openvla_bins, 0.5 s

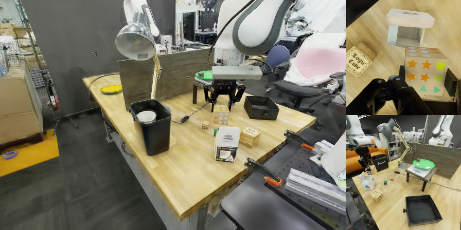R 177 -22 632, 1 87 50, -100 -3 7, 56. Camera 479, -2 -87 -50

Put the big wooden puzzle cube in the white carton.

131 135 126 128 139 135 47
